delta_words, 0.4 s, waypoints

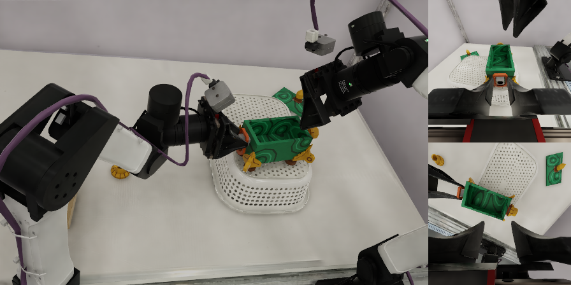R 301 485 581, -36 82 44, 77 1 63, 67. L 159 549 562, 94 0 33, 33 0 -94, 34. Camera 731, 14 71 69, 98 -19 0

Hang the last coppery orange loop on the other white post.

R right 0 tipaway 0 close 1 L right 2 down 2 away 2 tipaway 0 close 34
